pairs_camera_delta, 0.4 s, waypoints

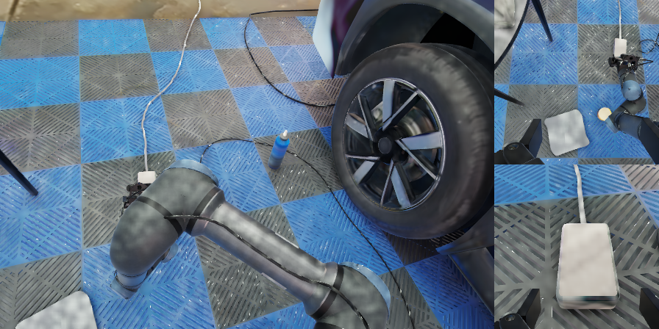R -402 116 1168, -24 -25 94, 97 -7 23, 88. L -424 23 356, -25 18 95, 94 -18 29, 88. Camera 1110, 15 -60 -78

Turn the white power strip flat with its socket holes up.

R: position x=-15 y=-3 z=+61 rotation rx=+0.0 ry=+0.1 rz=+0.0
